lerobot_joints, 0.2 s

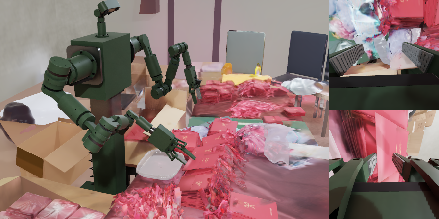R joints 155 -73 -24 107 1 -86 -157, 525 -182 101, 82 3 -57, 57 -2 82, 40. L joints -109 -88 109 -139 -5 140 -23, 395 429 180, 29 -1 -96, -1 -100 1, 85. Camera 947 -1676 918, -32 88 -34, 94 34 0
{"right_j1.pos": 154.6, "right_j2.pos": -73.0, "right_j3.pos": -23.5, "right_j4.pos": 106.6, "right_j5.pos": 1.4, "right_j6.pos": -86.1, "right_j7.pos": -156.6, "right_grip.pos": 47, "left_j1.pos": -109.4, "left_j2.pos": -87.5, "left_j3.pos": 109.3, "left_j4.pos": -138.7, "left_j5.pos": -5.5, "left_j6.pos": 139.8, "left_j7.pos": -23.3, "left_grip.pos": 100}

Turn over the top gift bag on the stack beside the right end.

{"right_j1.pos": 155.2, "right_j2.pos": -72.8, "right_j3.pos": -21.8, "right_j4.pos": 106.2, "right_j5.pos": 5.4, "right_j6.pos": -84.4, "right_j7.pos": -157.7, "right_grip.pos": 48, "left_j1.pos": -109.4, "left_j2.pos": -87.5, "left_j3.pos": 109.3, "left_j4.pos": -138.7, "left_j5.pos": -5.5, "left_j6.pos": 139.8, "left_j7.pos": -23.3, "left_grip.pos": 100}
